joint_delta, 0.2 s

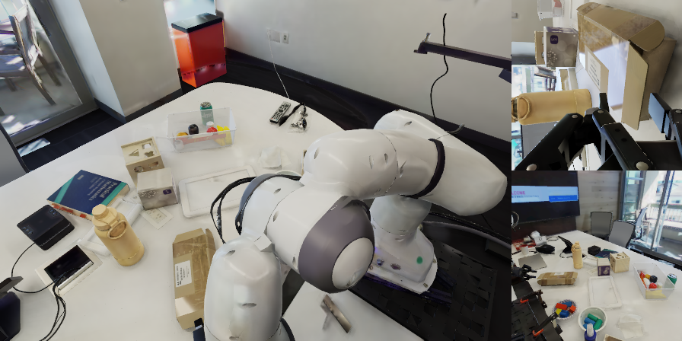R joints 63 72 22 -92 -82 85 70, 275 438 81, 81 -47 -33, -33 10 -94, 45. Camera 34 516 904, 42 -55 -72, -80 -61 0

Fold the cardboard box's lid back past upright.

R476505485494485535500501
